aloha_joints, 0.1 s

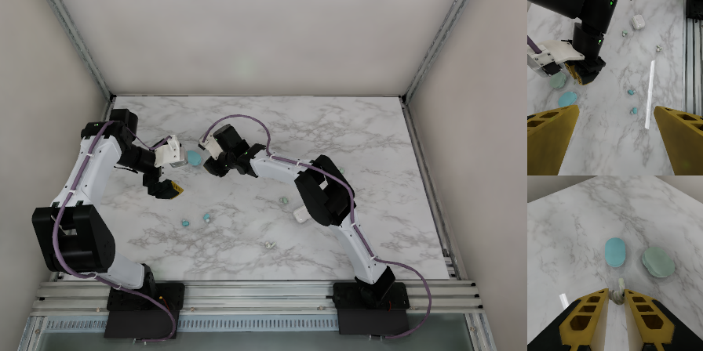R joints 47 135 102 -12 -9 -7, 409 158 56, 37 61 -70, 84 -55 -3, 21. L joints 4 88 75 -72 38 82, 284 217 187, 9 -62 -78, -99 -15 1, 94. Camera -164 1 956, 50 -1 -86, -1 -100 1
[0.076, 1.531, 1.306, -1.261, 0.662, 1.439, 1.00, 0.826, 2.362, 1.783, -0.215, -0.154, -0.129, 0.22]

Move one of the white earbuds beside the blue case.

[0.076, 1.531, 1.306, -1.261, 0.662, 1.439, 1.00, 0.849, 2.452, 1.896, -0.216, 0.042, 0.025, 0.18]
